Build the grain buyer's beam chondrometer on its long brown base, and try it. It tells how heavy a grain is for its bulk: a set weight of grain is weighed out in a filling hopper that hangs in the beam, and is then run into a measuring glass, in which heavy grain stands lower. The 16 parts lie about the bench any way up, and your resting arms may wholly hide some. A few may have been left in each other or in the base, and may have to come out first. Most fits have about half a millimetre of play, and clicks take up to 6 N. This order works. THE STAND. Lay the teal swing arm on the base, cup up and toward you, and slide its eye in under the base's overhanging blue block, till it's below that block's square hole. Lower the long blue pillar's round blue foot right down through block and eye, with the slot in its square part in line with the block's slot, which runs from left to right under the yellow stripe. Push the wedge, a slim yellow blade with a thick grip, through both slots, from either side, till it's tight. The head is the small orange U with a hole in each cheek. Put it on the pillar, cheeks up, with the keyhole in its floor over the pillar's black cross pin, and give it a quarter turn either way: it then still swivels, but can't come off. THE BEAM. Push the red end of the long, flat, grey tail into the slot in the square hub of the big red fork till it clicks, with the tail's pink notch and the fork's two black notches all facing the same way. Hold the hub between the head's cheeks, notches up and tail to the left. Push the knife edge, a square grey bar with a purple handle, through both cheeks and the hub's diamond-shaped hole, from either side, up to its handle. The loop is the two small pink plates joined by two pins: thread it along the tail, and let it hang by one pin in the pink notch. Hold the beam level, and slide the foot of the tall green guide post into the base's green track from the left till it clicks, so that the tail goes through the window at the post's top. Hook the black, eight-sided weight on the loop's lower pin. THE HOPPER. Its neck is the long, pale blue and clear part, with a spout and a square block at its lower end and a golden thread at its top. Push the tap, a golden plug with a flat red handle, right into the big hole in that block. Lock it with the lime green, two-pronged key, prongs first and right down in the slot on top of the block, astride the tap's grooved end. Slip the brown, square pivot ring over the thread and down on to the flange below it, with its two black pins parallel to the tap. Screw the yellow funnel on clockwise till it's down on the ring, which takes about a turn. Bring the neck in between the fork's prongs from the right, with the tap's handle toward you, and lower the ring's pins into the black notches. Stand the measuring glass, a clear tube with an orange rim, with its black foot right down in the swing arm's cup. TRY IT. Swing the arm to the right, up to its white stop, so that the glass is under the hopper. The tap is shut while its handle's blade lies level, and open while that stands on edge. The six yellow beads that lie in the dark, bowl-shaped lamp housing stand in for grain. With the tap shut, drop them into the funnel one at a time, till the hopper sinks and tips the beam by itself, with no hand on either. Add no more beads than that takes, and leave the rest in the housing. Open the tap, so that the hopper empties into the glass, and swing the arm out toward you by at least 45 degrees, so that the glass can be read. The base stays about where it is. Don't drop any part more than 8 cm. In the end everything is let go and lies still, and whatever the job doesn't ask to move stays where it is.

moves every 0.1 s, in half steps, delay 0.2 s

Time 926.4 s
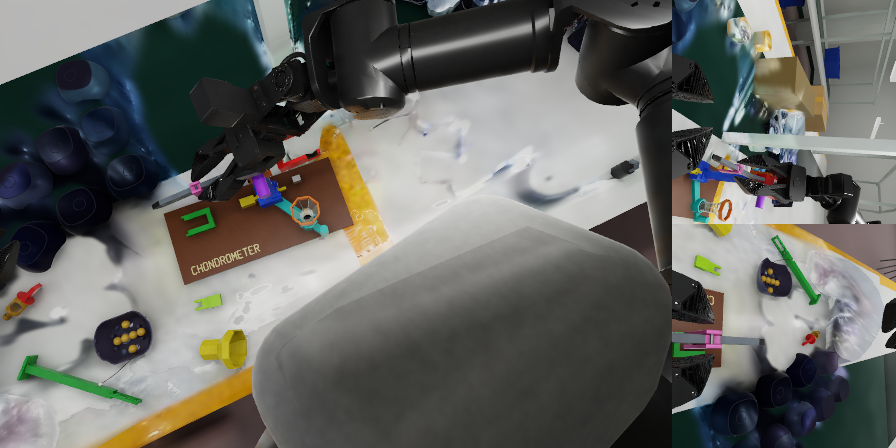C578 R441669301429562467460504591027e567594317 L386646278560518578579500439022e394591175

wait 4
R520482510500500500540
R542464518500500500540
R541450523498502507540
R528444516496502514524
